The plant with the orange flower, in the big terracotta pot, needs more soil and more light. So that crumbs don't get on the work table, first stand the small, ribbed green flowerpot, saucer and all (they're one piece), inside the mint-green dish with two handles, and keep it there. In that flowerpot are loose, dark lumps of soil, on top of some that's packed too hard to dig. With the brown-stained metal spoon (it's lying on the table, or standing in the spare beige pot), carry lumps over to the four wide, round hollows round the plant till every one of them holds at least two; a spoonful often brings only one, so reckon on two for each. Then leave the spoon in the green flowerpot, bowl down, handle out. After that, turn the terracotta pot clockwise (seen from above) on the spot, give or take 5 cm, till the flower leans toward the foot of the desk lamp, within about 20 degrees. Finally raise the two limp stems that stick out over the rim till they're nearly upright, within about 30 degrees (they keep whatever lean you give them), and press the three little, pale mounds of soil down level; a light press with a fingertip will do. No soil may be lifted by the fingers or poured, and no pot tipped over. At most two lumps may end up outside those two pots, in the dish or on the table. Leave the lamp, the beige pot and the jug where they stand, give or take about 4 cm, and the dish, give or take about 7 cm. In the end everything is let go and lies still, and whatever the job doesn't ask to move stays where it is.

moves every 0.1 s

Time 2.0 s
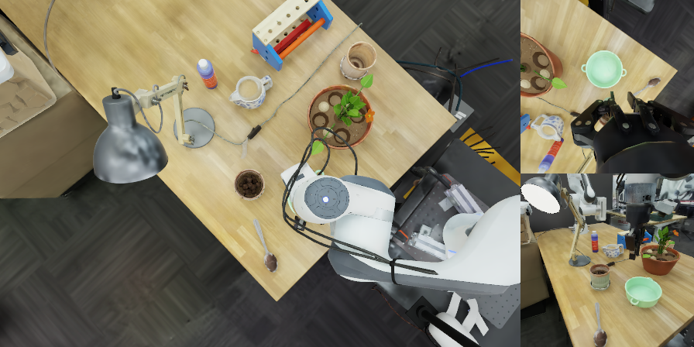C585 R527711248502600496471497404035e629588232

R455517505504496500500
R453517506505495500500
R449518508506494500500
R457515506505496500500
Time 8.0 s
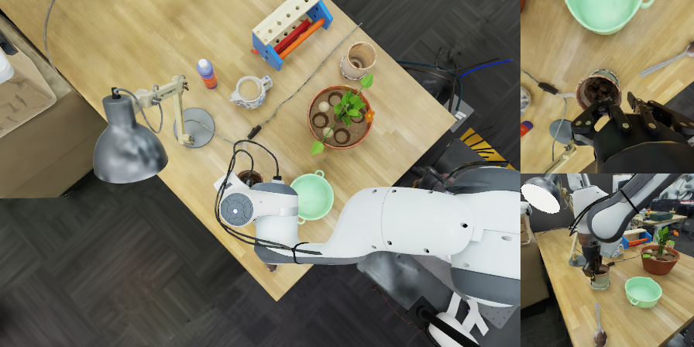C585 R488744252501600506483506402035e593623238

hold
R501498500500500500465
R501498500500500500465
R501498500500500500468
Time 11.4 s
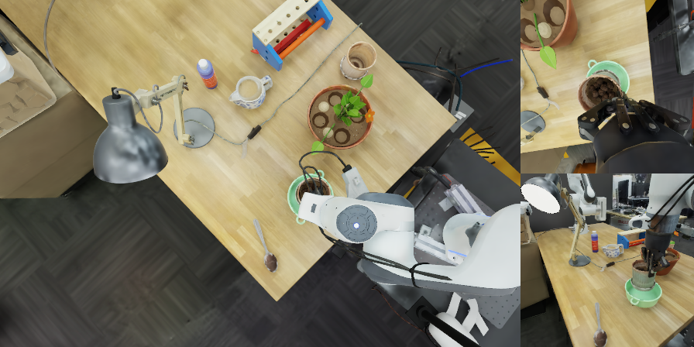C585 R545727246501600506547505412007e633585230

R504484500500495505493
R500485501500496505493
R497485502500496505493
R495485502500497504493
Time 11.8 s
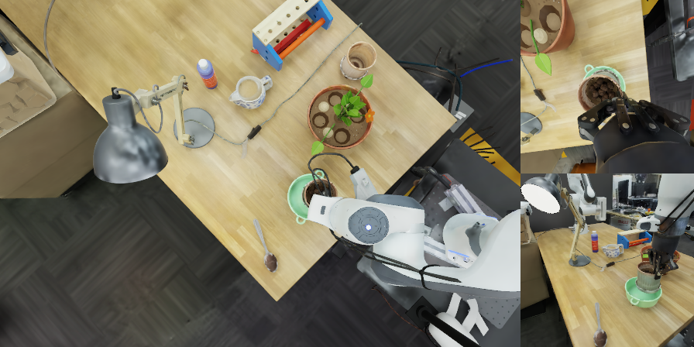C585 R551728245500600506549505413007e637584229

R494484502500497504493
R493484502500497504493
R492484502500497505493
R489483503500497505493
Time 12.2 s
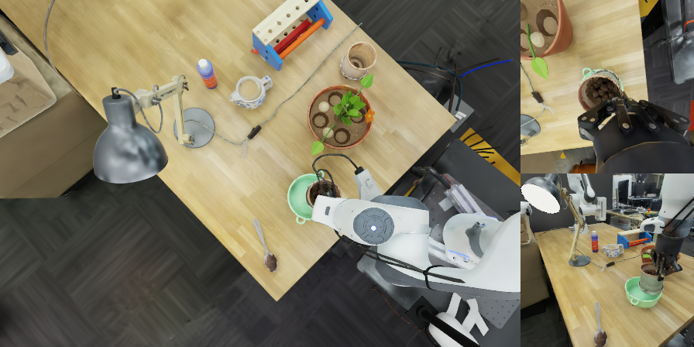C585 R554729244501600506549505413007e638584229

R487482503500497505493
R485482504500497504493
R483481504500497504493
R483481504500497504493
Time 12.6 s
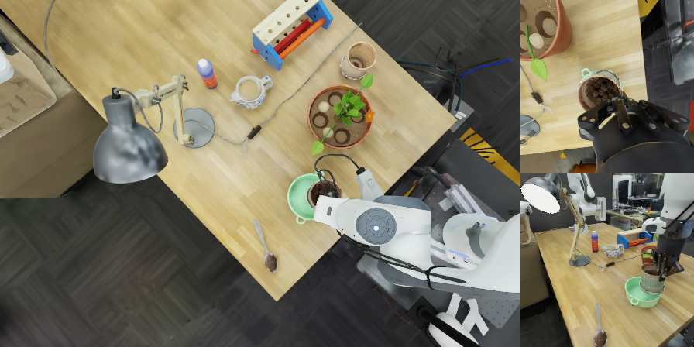C585 R554729244500600506549505413007e638583228

R483481504500497504493
R484483504500498504493
R487488503500499503493
R492494501
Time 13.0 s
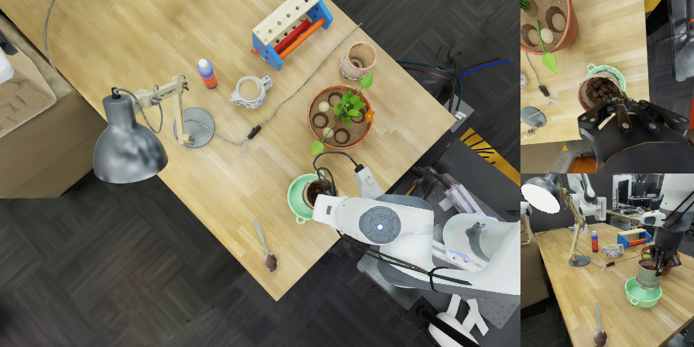C585 R551725245496600506551507414007e640583228

R497500500
R500503499
R501504499
R501504499
R501504499
R501503499
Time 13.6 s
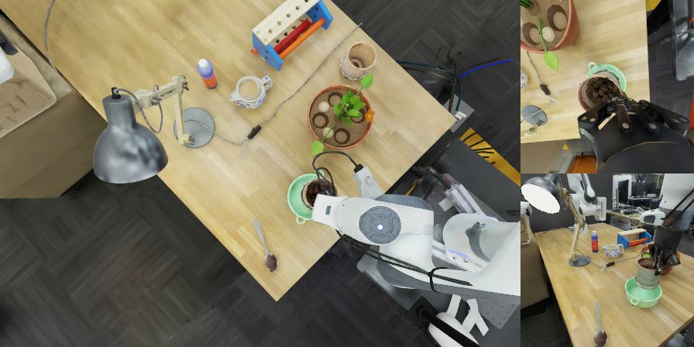C585 R550724245496600506551508414007e640583227

R501503500
hold
hold
hold
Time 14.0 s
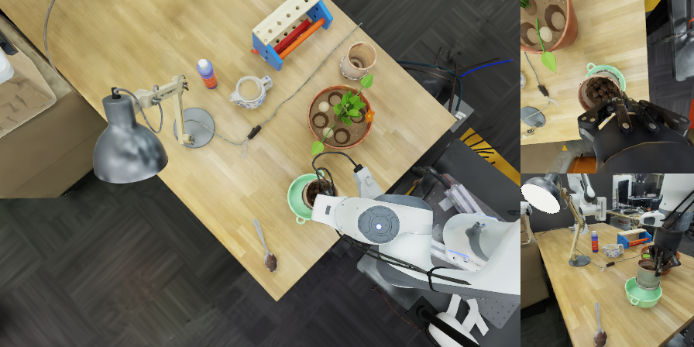C585 R550725245496600506551507414007e640583228

hold
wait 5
R500515500
R499527500
R498536501
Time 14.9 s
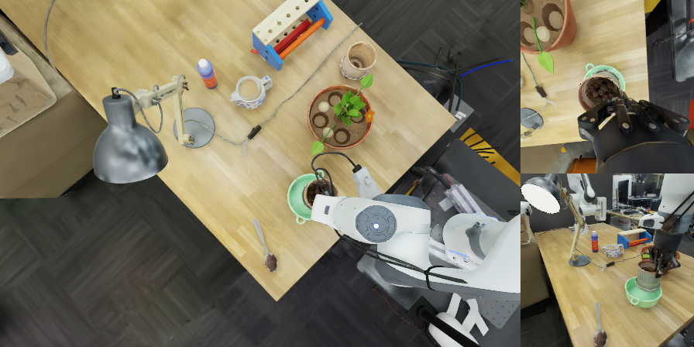C585 R551727245498600505551506414007e638584229

R496538502
R495530502
R494524502
R493519501
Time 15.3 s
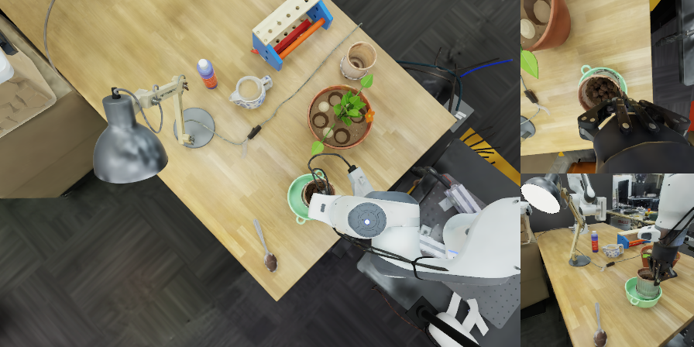C585 R551736246499600505551505414007e631587233

R493516501
R494514500
R495513499
R496513498
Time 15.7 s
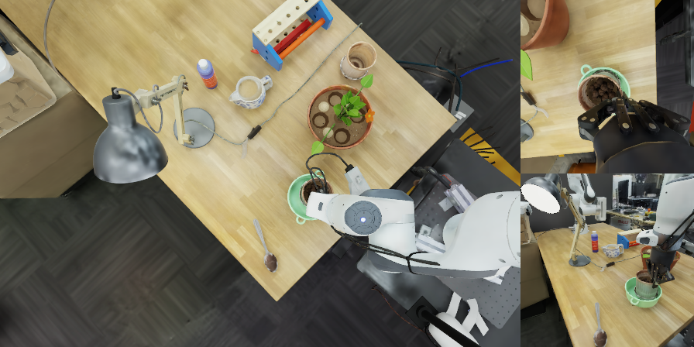C585 R550740246499600505551505414007e628589235

R496512498
R496510498
R496507498
R496504498
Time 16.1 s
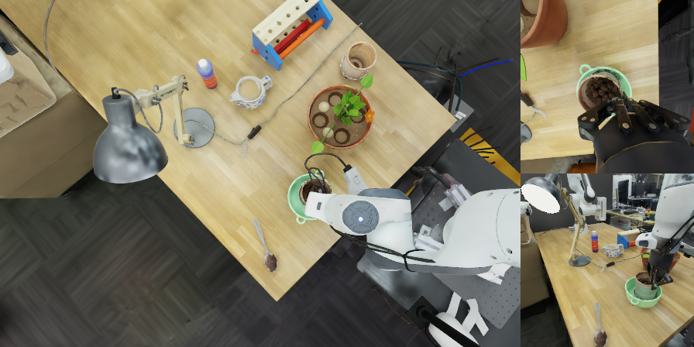C585 R550742247499600505551505414007e626590236

R497503498
R498504498
R499503497
R501503497
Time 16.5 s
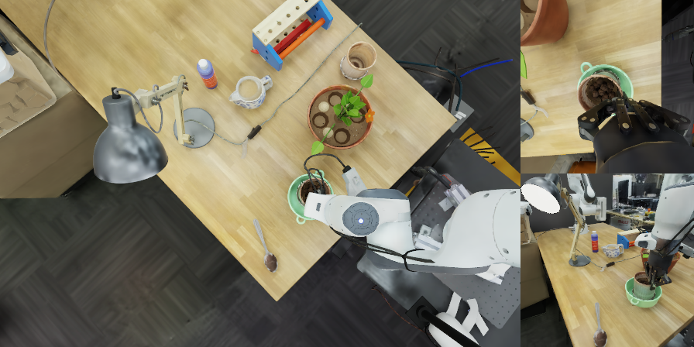C585 R549743247497600506551507414007e625590235

R502502498
R503502499
R504501499
R504501499
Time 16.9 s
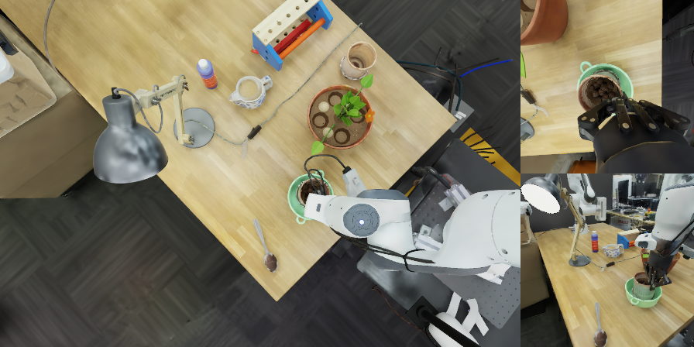C585 R548743246496600506551507414007e625590235

R503501499
R503501500
R503501500
R503501500
R503501500
R503501500
R503501500
R503501500500500499525
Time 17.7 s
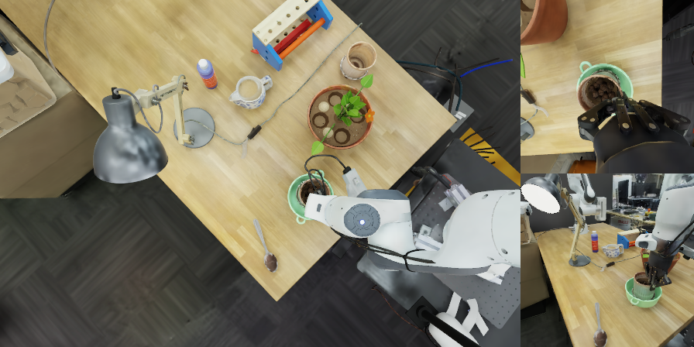C585 R549743246496600506550507414008e625590235

R503501500500500499525
R503501500500500499524
R501500500500500499514
R499499501500500500505
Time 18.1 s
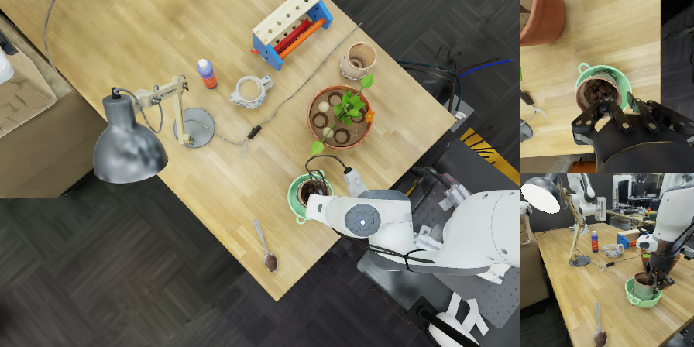C585 R550744246497600506551507414033e625590235

R499498501
R499499501
hold
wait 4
R500485500
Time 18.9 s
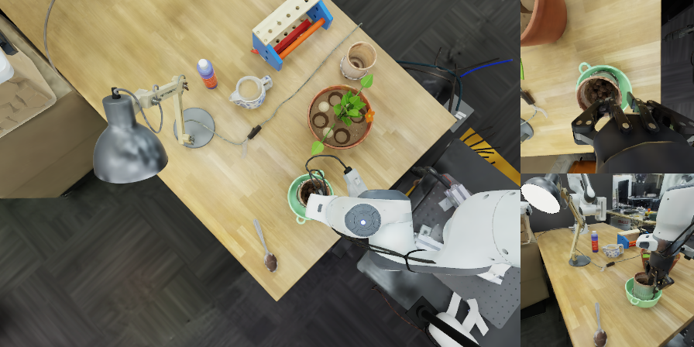C585 R549743246496600506550507414033e625590235

R499470500
R491460496500506497500
R484456492501512494500
R475463487501517492500
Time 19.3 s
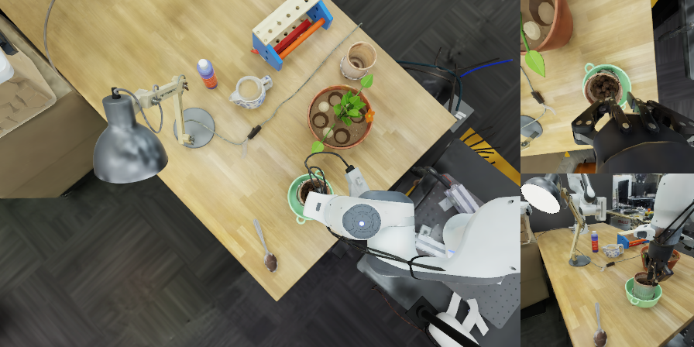C585 R547733247499600507545507411033e630587232

R468474483501522491500
R465485480500525490500
R464493479499526489500
R463502480498526489500
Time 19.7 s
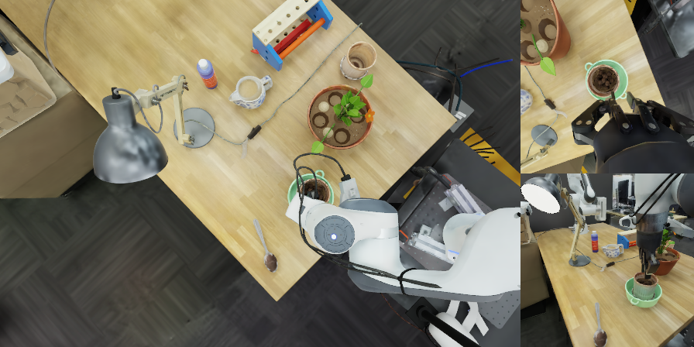C585 R540725243510599508524506403033e628588231

R463507481497526489500
R464512483496527489500
R466514484495527489500
R467515486495527489500
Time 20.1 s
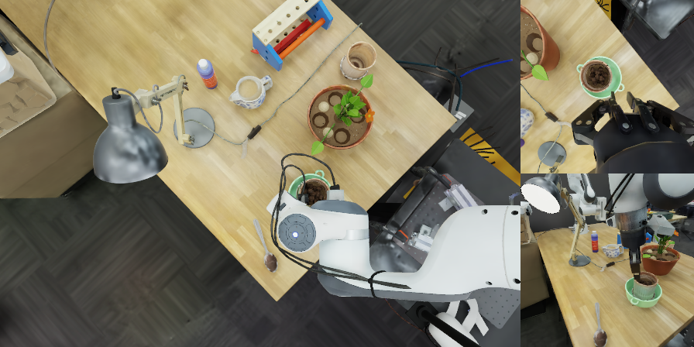C585 R532724239520598502500502400033e619593233

R468516486494527489500
R470517487494527489500
R471518486493527489500
R472519487493526489500
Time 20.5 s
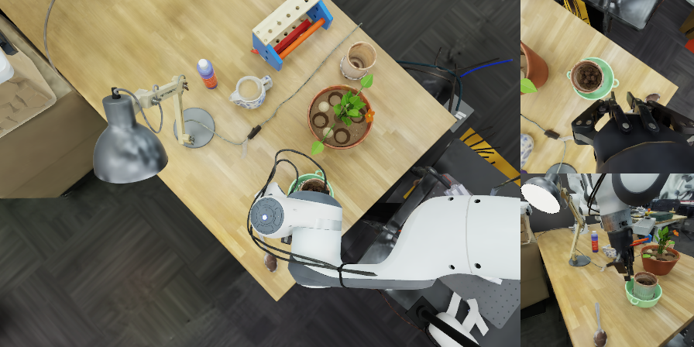C585 R526726236528596490474497403033e611601235

R473520487493526489500
R473521487493526489500
R474522487492526489500
R474522487492527489500
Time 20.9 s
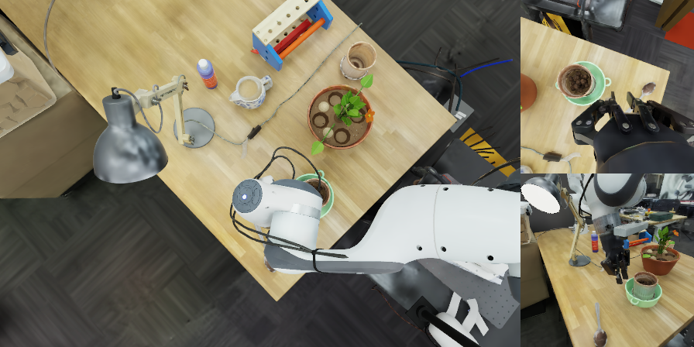C585 R521728234532592478454495411033e604607238

R475522488492527490500
R475521488492527490500
R476521489492526489500
R477520489492526489500
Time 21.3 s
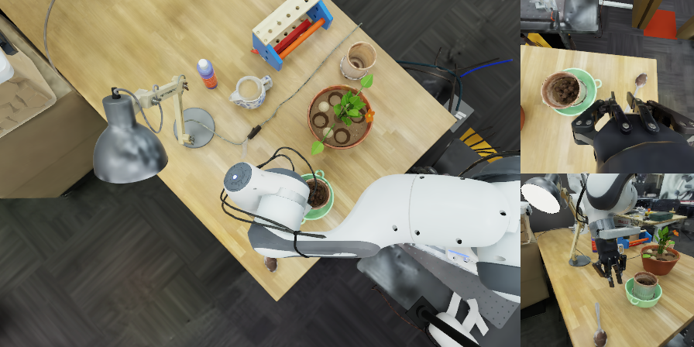C585 R515732231531587462430494429033e598616241

R476521489492526489500
R476523488492527489500
R475525488491527489500
R475531488492524490500
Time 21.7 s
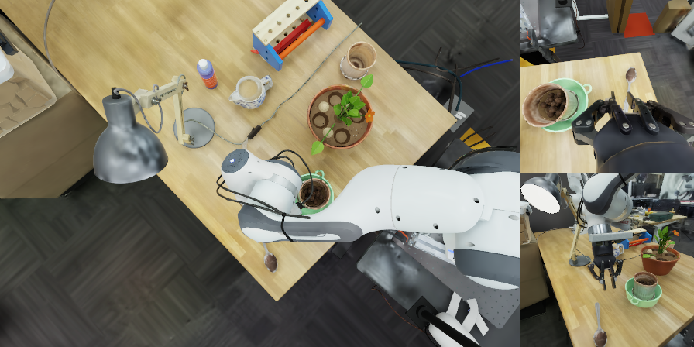C585 R510735228527582450416495446033e595622244

R476534489493519491500
R477535489495515492500
R482528491496511494500
R485525491497507496500
